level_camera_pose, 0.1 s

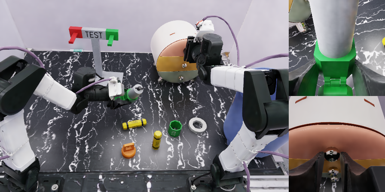R 214 485 741, -14 13 98, 99 -1 15, 22. L -28 611 578, 95 19 23, 12 47 -87, 46. Camera 708, 4 72 69, 100 -6 0
R553621435486513598599499515022 L493653394595519523512547413046

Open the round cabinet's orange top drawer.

R555622426486513598599500515000 L493653394595519523512547413035
